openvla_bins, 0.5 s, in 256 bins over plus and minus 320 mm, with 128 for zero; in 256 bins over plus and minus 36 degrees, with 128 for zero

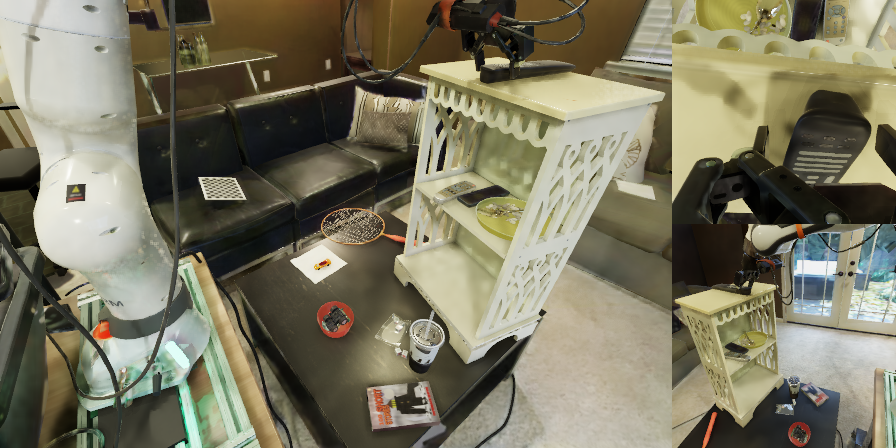R 337 -319 685, 41 58 71, -52 -50 70, 76. Camera 912, -2 -81 -59

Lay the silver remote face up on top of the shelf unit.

104 122 109 129 123 120 230
